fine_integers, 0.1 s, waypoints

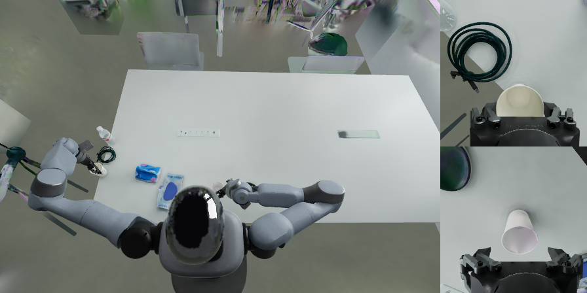R 278 -67 127, 33 30 -89, -68 74 0, 94. L 399 672 68, 0 0 -100, -71 -70 0, 73. Camera -38 -45 1274, 45 -2 -90, 0 -100 2
27762,-6669,12715,-9792,25099,2312,9411,39921,67184,6805,28974,-12070,80,7264

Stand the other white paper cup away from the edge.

27802,-6680,12708,-9771,25131,2361,9368,39901,67115,6878,28931,-12139,-33,7962
